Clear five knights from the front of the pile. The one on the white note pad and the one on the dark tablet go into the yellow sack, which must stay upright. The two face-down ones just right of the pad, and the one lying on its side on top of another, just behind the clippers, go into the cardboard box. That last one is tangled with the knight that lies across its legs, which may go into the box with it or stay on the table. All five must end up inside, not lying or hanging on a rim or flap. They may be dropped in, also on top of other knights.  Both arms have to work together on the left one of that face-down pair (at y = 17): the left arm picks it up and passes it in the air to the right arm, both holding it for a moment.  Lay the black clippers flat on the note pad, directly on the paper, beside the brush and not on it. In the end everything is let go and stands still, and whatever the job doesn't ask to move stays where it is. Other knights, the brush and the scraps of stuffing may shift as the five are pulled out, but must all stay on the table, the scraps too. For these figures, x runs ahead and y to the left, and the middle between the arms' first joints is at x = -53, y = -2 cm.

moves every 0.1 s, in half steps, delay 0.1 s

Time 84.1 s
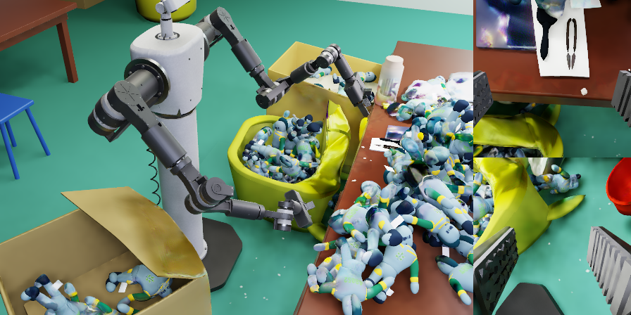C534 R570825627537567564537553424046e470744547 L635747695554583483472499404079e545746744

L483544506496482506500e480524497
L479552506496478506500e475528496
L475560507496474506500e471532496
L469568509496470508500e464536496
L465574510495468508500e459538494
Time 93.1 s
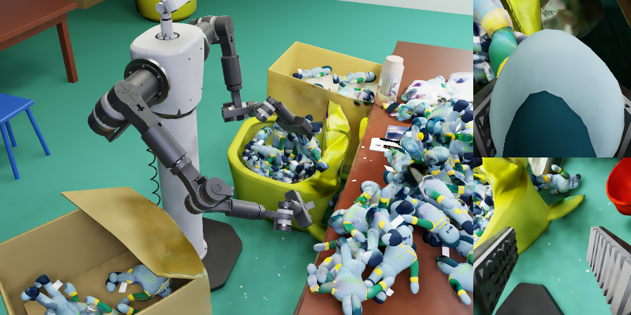C534 R570825627537567564537553424046e470744547 L577786706556578530570475433045e512775752

L505496496503506503490
L505496496503506503490
L505496496
L503498497503504501490
L503498497503506501490
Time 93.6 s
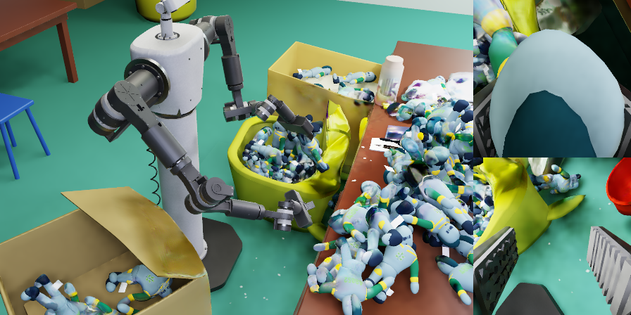C534 R570825627537567564537553424046e470744547 L578785705555578528567478430045e514774752

L505496496
L503498497501504502490
L503498497
L504496499503504501490
L503496497503506501490
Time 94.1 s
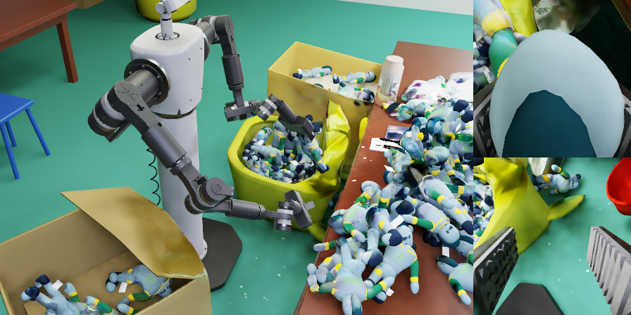C534 R570825627537567564537553424046e470744547 L579785704555579527565480427045e515774752

L505498496
L504498499501504502490
L504498499501504504490
L504498499e495500493
Le494502494
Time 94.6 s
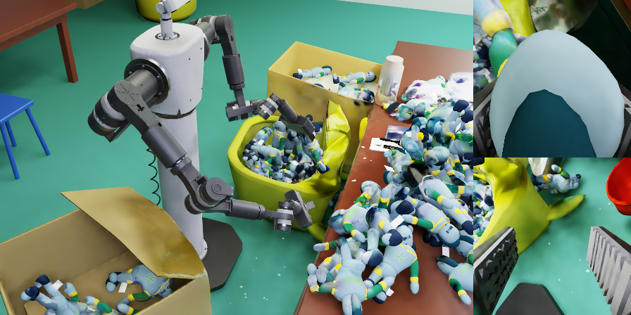C534 R570825627537567564537553424046e470744547 L580784704555579527563482424045e516773752

hold
hold
hold
R509492501501502496500e501496496
R527478503506508487500e501492491
R536474500508512482500e500492489
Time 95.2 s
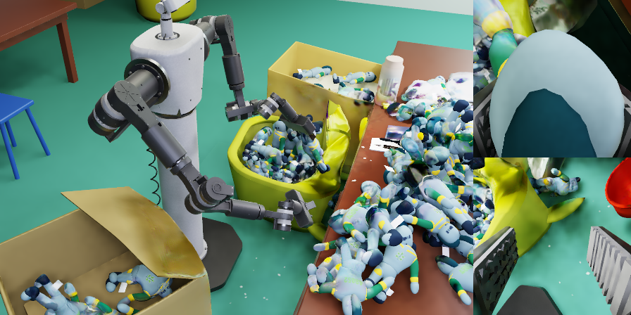C534 R573822627542563565536554424046e470744547 L580784704555579527563482424045e516773752

R526484497506510487500e501494491
R510496498501504496500e501496497
hold
hold
hold
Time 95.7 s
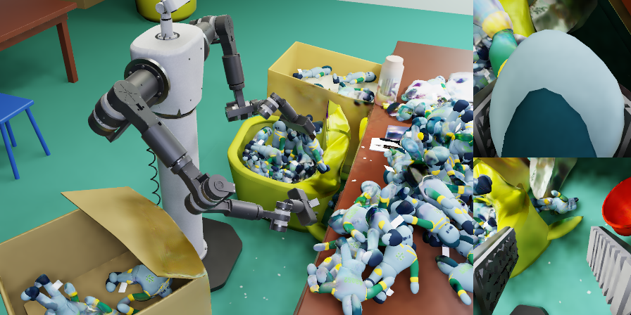C534 R577820627549559564536553423046e471743546 L580784704555579527563482424045e516773752

hold
L507506495504504501490e503498503
L531526486510514503490e513494506
L560552478515524505490e524490513
L582578481522532509490e537484519
L597598490526536512490e544480520
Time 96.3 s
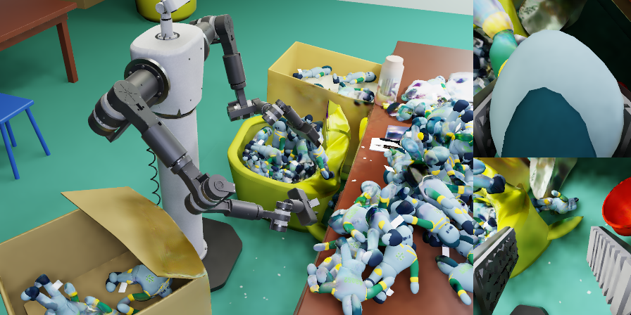C534 R577820627549559564536553423046e471743546 L590795698556579524548493413045e520771754

L607614508523536517490e549474523
L608622529522532520490e549472525
L602620546518526519490e549470523
L589606557513522519490e544472522
L574588563510516516490e537474519
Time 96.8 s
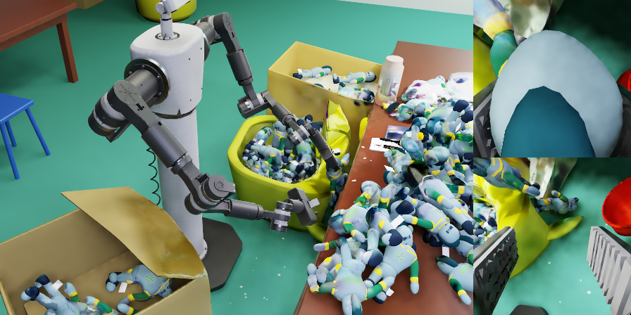C534 R577820627549559564536553423046e471743546 L616827704548585521518515403045e531765759

L555566557506510511490e527480516
L535536536503506508490e517488511
L514510516e508494504
L504500505
hold
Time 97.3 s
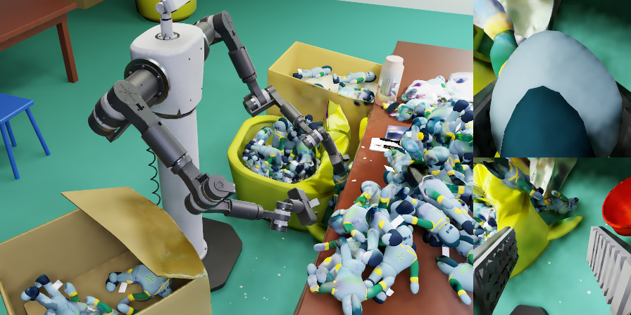C534 R577820627549559564536553423046e471743546 L623836713544587522512519402045e536762762

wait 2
L503516501500506500490e498502507
L508548505500520500490e495508521
L510570511498528501490e493510532
L504560516498522501490e493510528
L499528515502508499490e497506514
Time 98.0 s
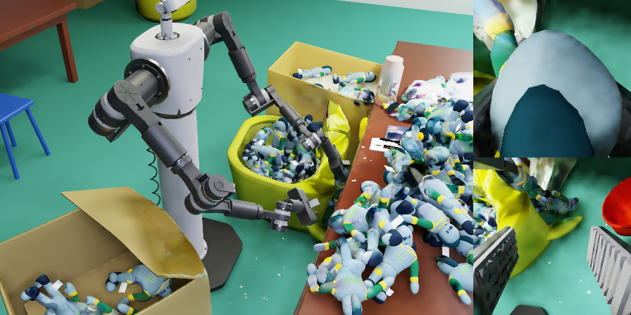C534 R577820627549559564536553423046e471743546 L625847713547588512496516401045e535763765

L498508507
hold
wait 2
L494504489500502500490
L488506479499504498490
L487508475499506498490
